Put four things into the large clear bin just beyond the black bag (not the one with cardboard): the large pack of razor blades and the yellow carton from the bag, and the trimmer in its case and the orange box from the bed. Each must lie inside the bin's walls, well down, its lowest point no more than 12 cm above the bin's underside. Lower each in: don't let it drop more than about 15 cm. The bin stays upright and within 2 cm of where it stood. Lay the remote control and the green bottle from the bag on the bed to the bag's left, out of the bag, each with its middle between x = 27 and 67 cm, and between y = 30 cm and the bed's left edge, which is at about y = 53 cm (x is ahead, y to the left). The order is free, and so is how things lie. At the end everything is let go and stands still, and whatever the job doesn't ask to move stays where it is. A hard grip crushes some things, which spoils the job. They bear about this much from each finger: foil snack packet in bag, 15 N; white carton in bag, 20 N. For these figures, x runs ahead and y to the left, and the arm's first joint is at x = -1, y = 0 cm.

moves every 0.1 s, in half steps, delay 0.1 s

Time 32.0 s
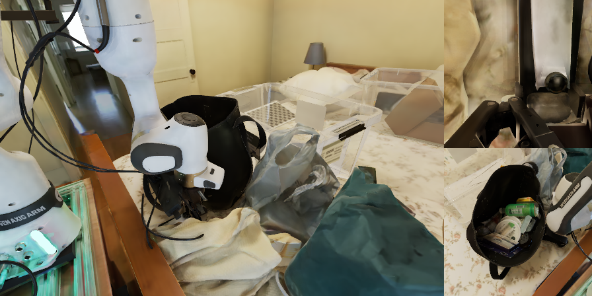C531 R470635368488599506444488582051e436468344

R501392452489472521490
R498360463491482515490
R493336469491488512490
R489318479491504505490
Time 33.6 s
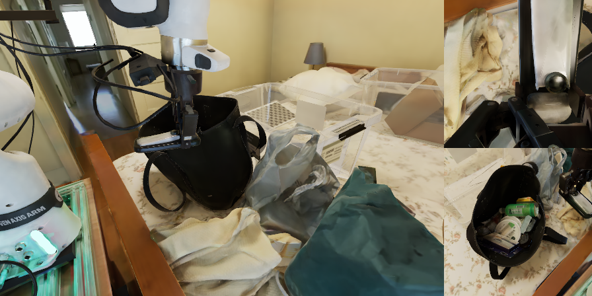C531 R473561364486599502468494595051e373450343

R557384550493562493490
R564422557492556495490
R566452558494550499490
R567474555495544503490
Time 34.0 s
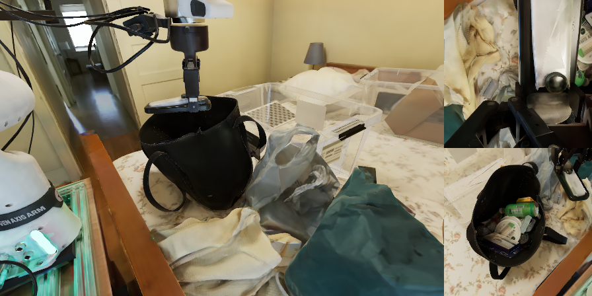C531 R482544372495600504493496600051e371451344

R571488555497542502490
R579494555497538502490
R583496554497538499490
R587498554494536499490
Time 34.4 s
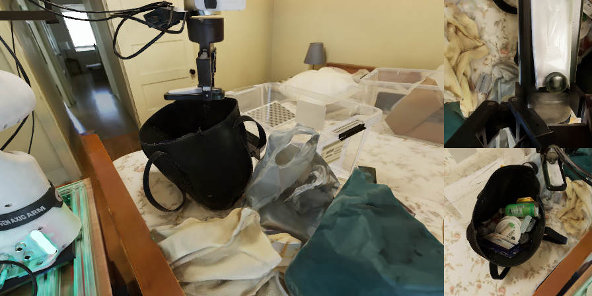C531 R491542383496600506511495599051e380450345

R589498553494536499490
R589498553495534496490
R589498556496534498490
R589498556496536498490
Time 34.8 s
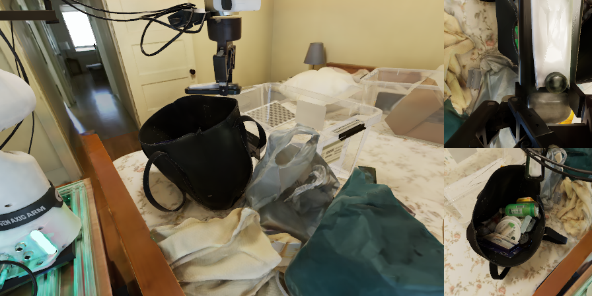C531 R501542392499600507525494597051e392450346

R588496559498536497490
R589496560498536497490
R588496563498534497490
R587498564498534497490
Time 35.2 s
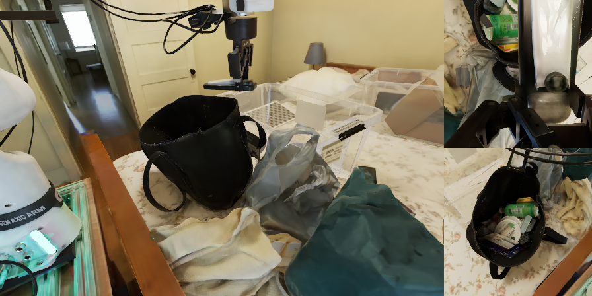C531 R513542401502600507539493592051e405453346

R588498566500534496490
R588498566500534496490
R589496565500534496490
R591496564500536496490
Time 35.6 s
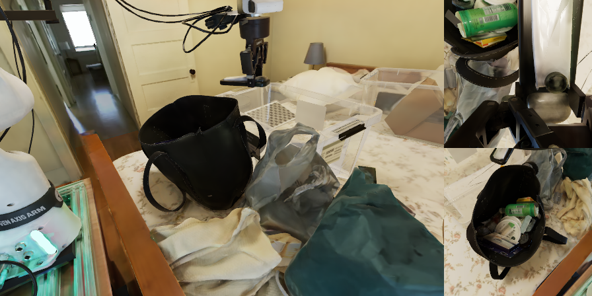C531 R523543412505600508551491586051e417457348

R589496560500536496490
R582496553501534497490
R566496539499528498490
R556494529498524501490
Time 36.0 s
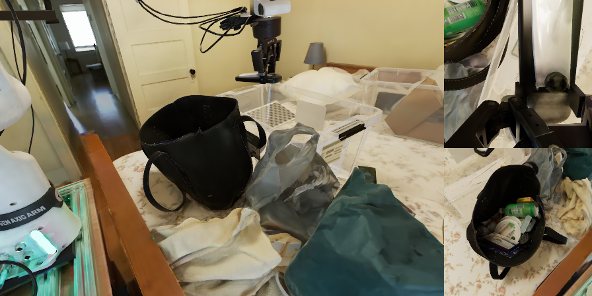C531 R534543422509599510562487578051e427463352

R548492520497522502490
R540490515496520500490
R534490510496518500490
R528490504494518501490
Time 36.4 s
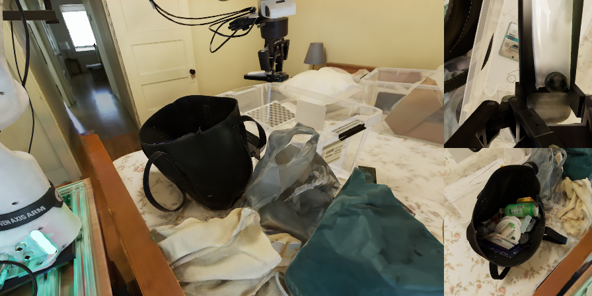C531 R540544428511599511567485573051e433468355

R523490500494516501490
R520490495494514501490
R518492496494514501490
R517492494494514501490
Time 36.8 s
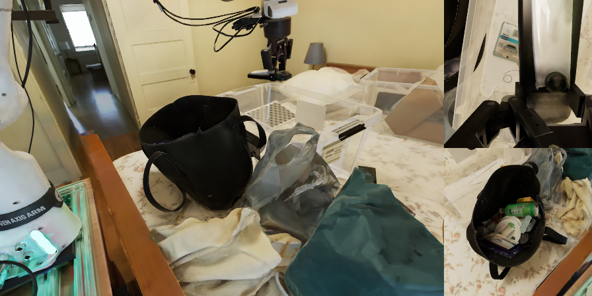C531 R543544430511599511569484571051e436471357

R518492496494514501490
R515492493494512501490
R512492488494512501490
R508492486494510501490
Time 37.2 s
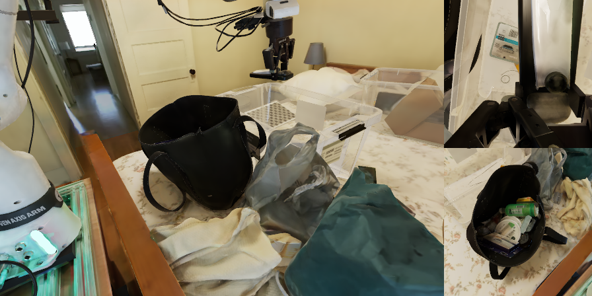C531 R545544432512599511570484569051e437472358

R506492482494510501490
R505492481492510503490
R503492482492510503490
R503492486494508501490
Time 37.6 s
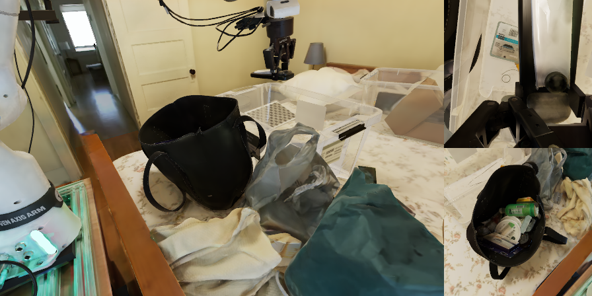C531 R545544431511599510572485568051e438473358

R503496493
hold
hold
hold
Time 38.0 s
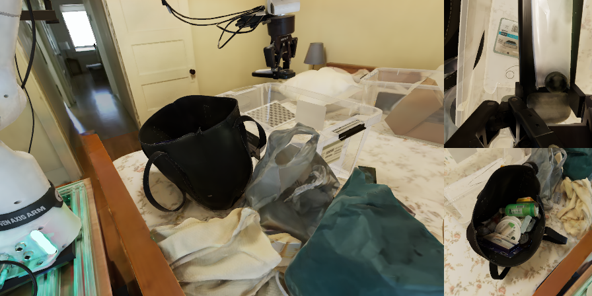C531 R546543430511599508574487566051e438473358

hold
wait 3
R503528501
R507558503
R511584503
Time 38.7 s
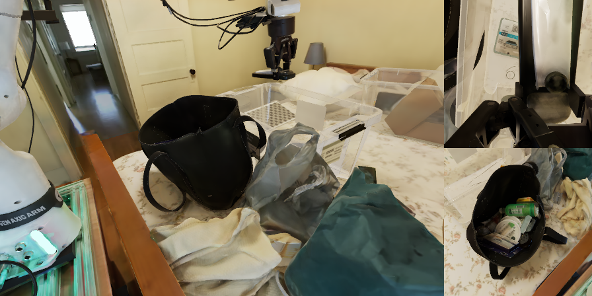C531 R546544430511599507574487566051e439474359

R516602507
R517606508502498499490
R517604508
R515600509
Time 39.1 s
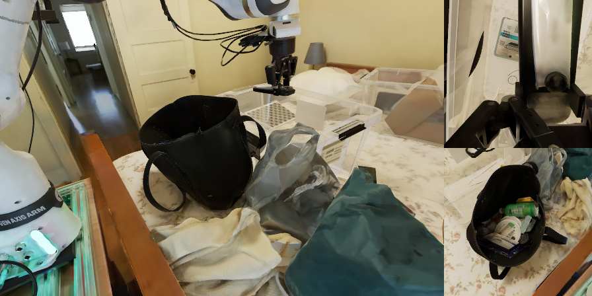C531 R547558430509599506574489567051e442478360

R515598509
R514596508503500498490
R514596508
R516596507
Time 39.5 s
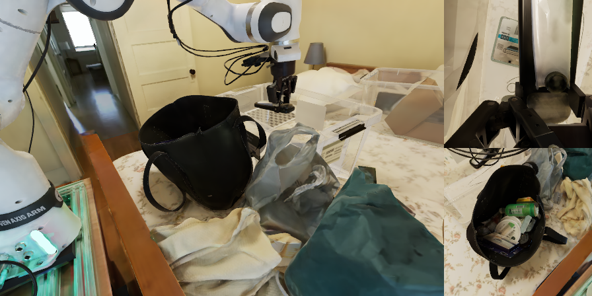C531 R549573431508600506574490567051e446484362

R517596508
R517596508
R517596508502500496490
R517594508
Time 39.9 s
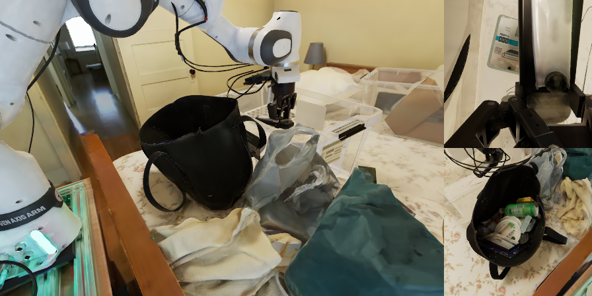C531 R551588431507600506574491567051e450490363

R520594509
R520590509
R520584509
R520566509
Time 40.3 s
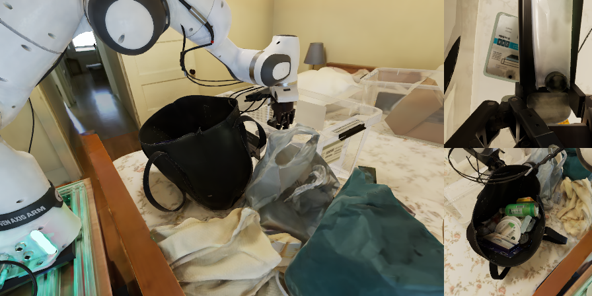C531 R551603431506600506574491567051e453497365

R520554509
R517542508
R517534508
R514528508
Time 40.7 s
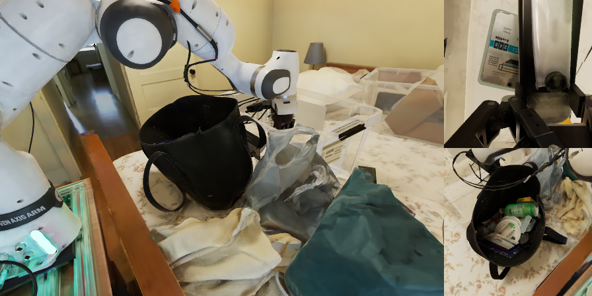C531 R552612431506600506574491567051e455502366

R514524508
R513522506
R513520506
R513514506
